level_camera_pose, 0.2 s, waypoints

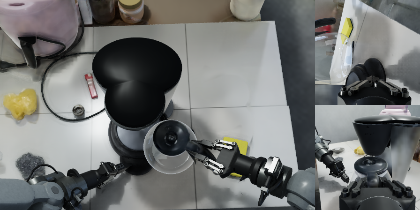R 91 1068 277, -83 37 42, 45 -1 89, 29. L -82 1217 263, 73 54 42, -41 84 -35, 0. Camera 1244, 0 94 35, 100 0 0
R523767319417537542545499589029 L480804316573554542459584465000

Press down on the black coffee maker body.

R521768318417538541545500590000
